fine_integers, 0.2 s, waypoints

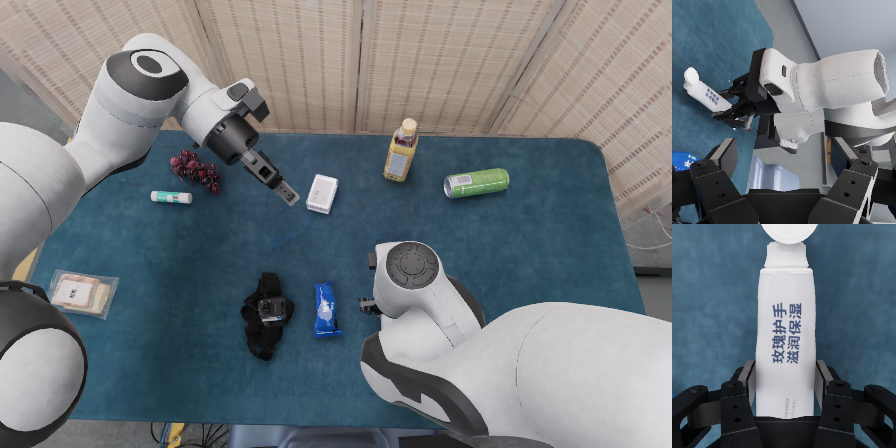R 366 -127 60, 0 -4 -100, 2 -100 4, 42. L 518 53 302, -65 -67 -36, -44 -6 90, 70. Camera 228 -5 880, 38 -2 -92, -6 -100 0
36602,-12661,6019,30972,276,-65,4220,51831,5313,30199,16890,-9770,-3230,7041

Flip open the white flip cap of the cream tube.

37263,-12150,3792,31001,100,-84,231,51831,5310,30201,16890,-9770,-3230,7028
